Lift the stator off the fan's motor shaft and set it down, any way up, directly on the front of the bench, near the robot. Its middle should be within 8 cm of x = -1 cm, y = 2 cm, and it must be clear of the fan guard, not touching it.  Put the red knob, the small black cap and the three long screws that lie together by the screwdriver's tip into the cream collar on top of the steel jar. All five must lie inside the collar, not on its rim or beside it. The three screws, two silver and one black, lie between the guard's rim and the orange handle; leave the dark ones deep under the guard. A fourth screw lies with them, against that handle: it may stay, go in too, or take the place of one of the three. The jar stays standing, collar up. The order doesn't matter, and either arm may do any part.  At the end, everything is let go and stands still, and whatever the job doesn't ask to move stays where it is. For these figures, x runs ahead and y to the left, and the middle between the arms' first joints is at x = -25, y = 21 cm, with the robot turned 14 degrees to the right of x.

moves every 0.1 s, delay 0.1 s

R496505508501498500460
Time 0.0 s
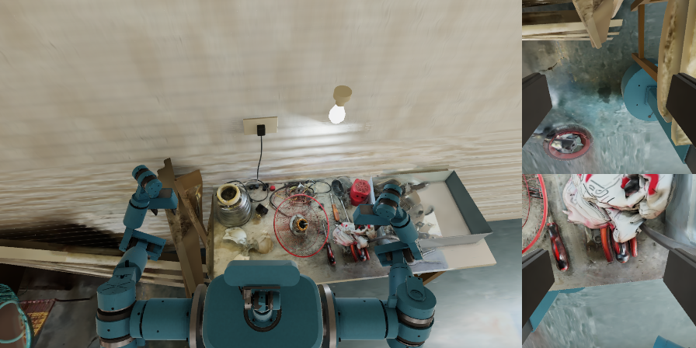C556 R597804386499600504600501496072e630789356 L388805407502600501600498499072e366788367

R492511514502496500460 L499499502
R487519526505493501471e510498495 L499498502
R481526537507490501486e507501494
R480530542507489500495
R476532546508487501500
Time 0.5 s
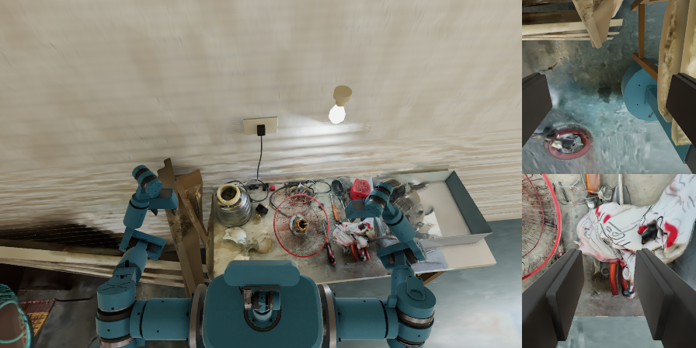C556 R589813404496599516599502512032e630789354 L388805407502600501600498499072e366788367

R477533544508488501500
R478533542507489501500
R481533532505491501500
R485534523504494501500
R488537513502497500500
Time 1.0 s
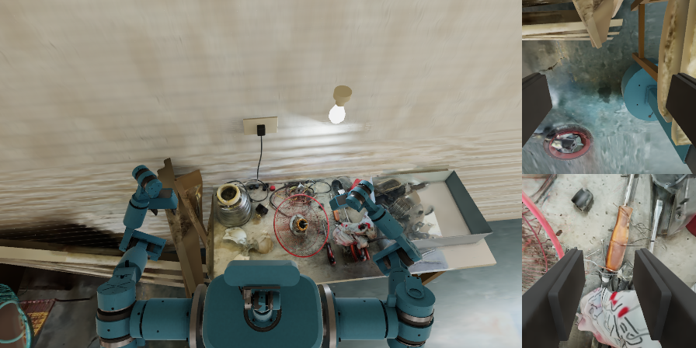C556 R578829426490595528595501531031e627792354 L388805407502600501600498499072e366788367

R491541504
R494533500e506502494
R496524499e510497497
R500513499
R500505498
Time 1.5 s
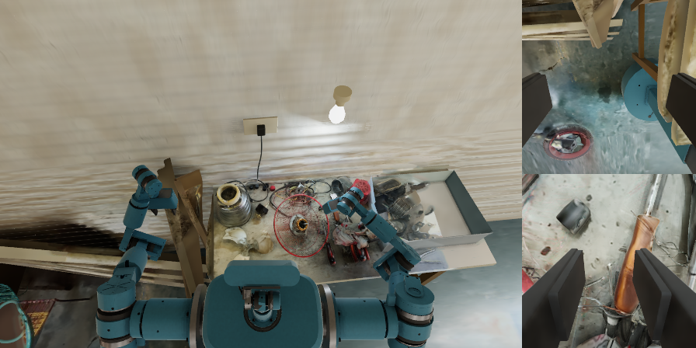C556 R575843428490595529595500532031e626795351 L388805407502600501600498499072e366788367

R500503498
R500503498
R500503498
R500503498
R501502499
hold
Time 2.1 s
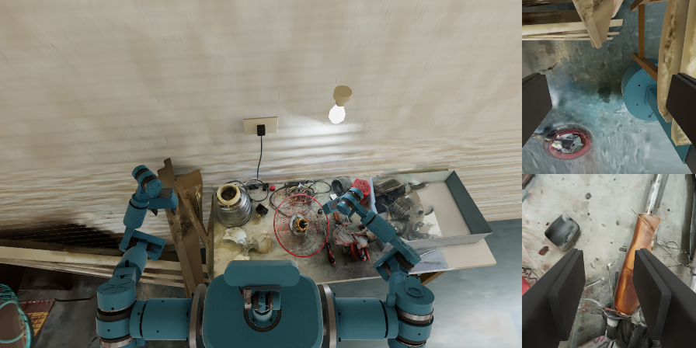C556 R575844428491595528595500532031e626795351 L388805407502600501600498499072e366788367

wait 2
R497508499500499500488
R494516498500499501488
R495518498500500500495
R496518498e504499498
R500512499e508495500
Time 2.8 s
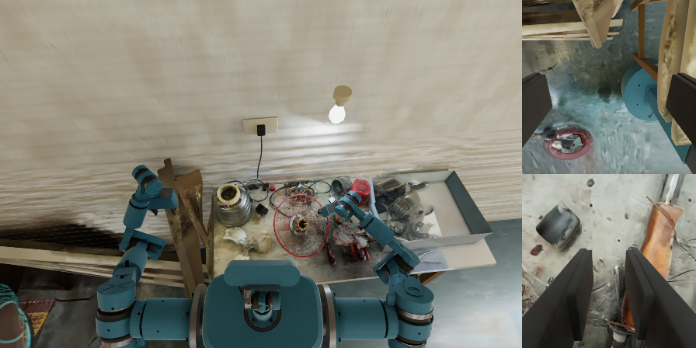C556 R572851427490595528595500533020e626796350 L388805407502600501600498499072e366788367

R506506501
R504504502500500500493
R502503501500500500493
R501503500e507494502
R500504500e508493502
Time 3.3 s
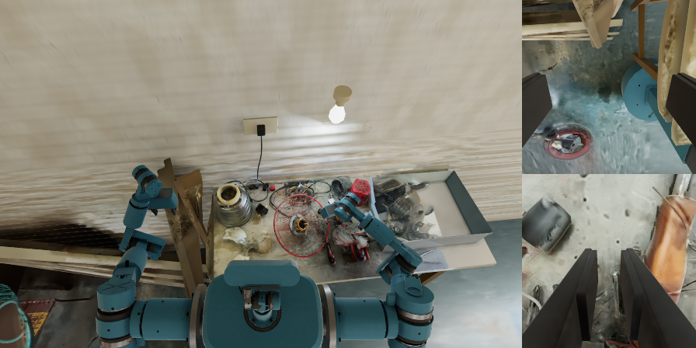C556 R574854428490595528595500532014e628795350 L388805407502600501600498499072e366788367

R501504500
R501504500
R500502500
hold
hold
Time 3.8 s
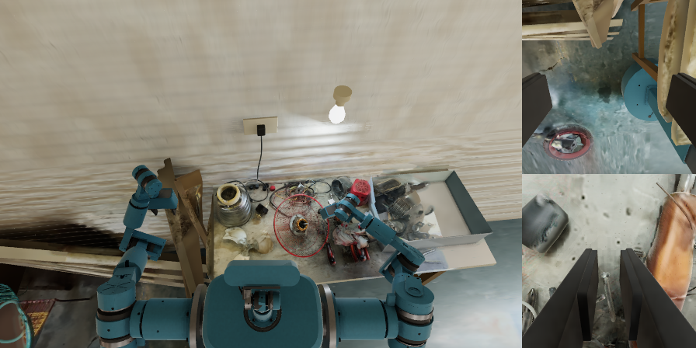C556 R574854428490595529595500532014e629794350 L388805407502600501600498499072e366788367

hold
R500501500500500500495
R500501500500500500495
R500500500500500500495
R500501500500500500495
R500501500500499501495
hold
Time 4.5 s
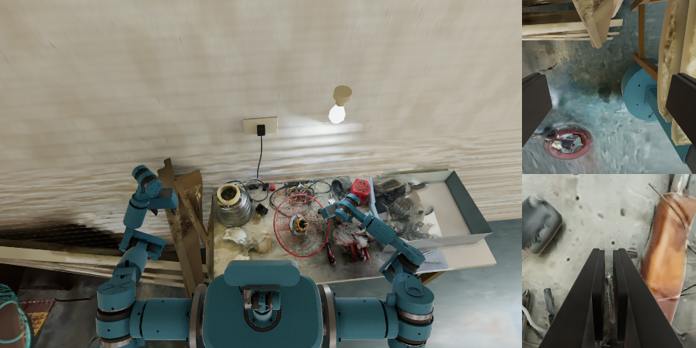C556 R575854428490595529595500532005e630794350 L388805407502600501600498499072e366788367

hold
R500501499500500500508
hold
hold
hold
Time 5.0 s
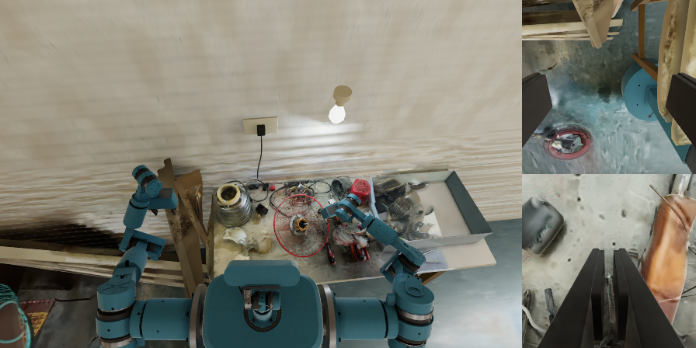C556 R575854429490595529595500533005e630793350 L388805407502600501600498499072e366788367

R499491500
R498481501
R500470503
R502462505
R496450505501499502500
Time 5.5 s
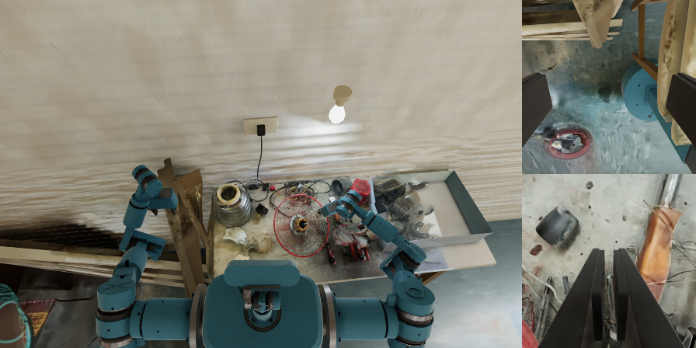C556 R575844428490596528594500533005e630790353 L388805407502600501600498499072e366788367

R489441503503498504500
R478441502505497507500
R468444499506496510500
R457454500505496509500
R447463501505496508500
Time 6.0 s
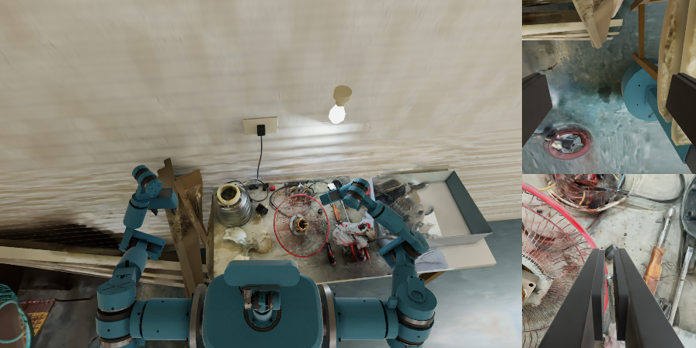C556 R561814429476591534592510538005e627783360 L388805407502600501600498499072e366788367

R440474501504496507500e461505515
R437483501503496506500e453509513
R433488501503497506500
R434491501503497506500
R435492501503497506500
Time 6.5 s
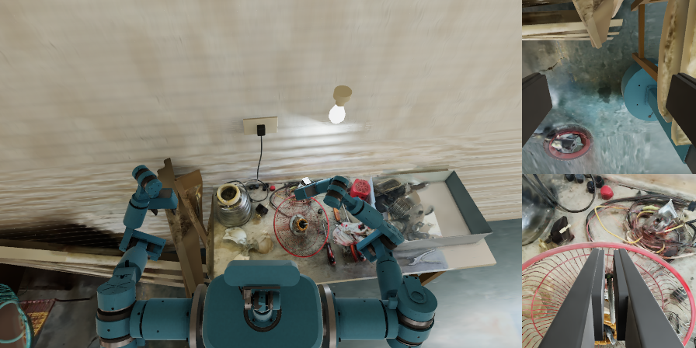C556 R526805430462584538587519545005e606783367 L388805407502600501600498499072e366788367

R435491502503497505500e448504504
R434491501502497505500e445503502
R433491499502497506500
R434491500503497505500
R434491501503497505500
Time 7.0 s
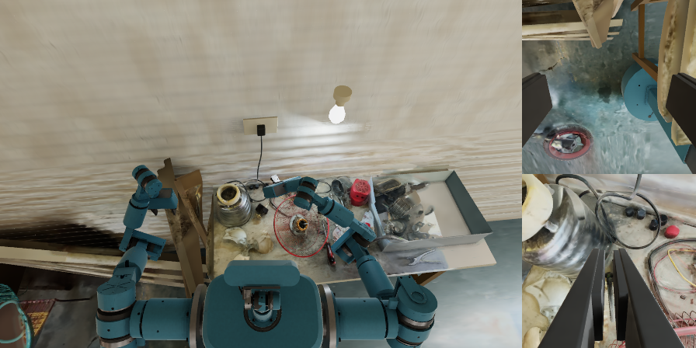C556 R488800432451577541582525551005e579782369 L388805407502600501600498499072e366788367

R435491501502497505500
R436491500502497505500
R448494501502498504500
R458495500502498503500
R466500500
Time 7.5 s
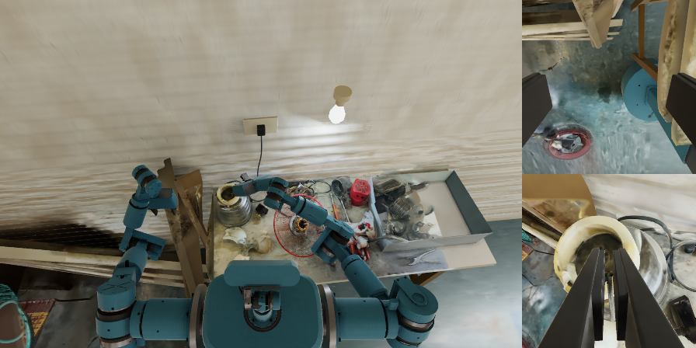C556 R459797433444572541578529555005e562777369 L388805407502600501600498499072e366788367

R472505501501499502500
R478513503e490495498
R482520503e492495499
R488520504
R490516502
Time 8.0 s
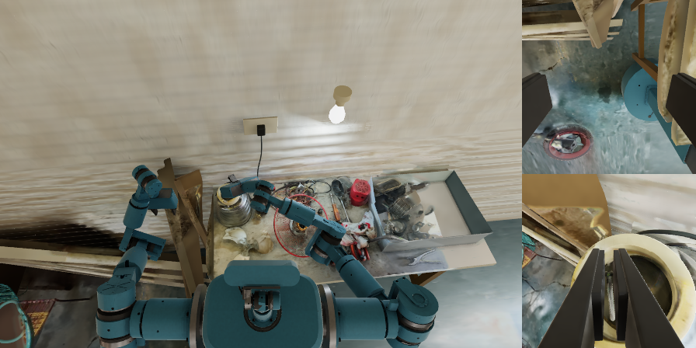C556 R450803436443570543578529556005e555774368 L388805407502600501600498499072e366788367

R495509501
R499503500
hold
hold
R499499500500500500514
